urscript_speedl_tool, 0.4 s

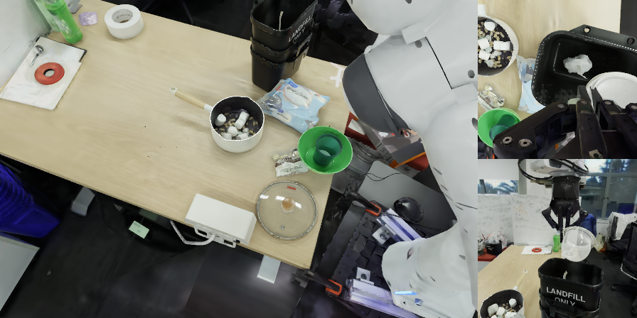R 103 461 729, -1 100 3, 43 -2 90, 7. Camera 846, 0 89 45, 100 0 0

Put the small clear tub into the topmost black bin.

speedl(in_tool([0.005, 0.029, 0.005, 0.04, 0.07, 0.06]), a=5)
rq_move(255)
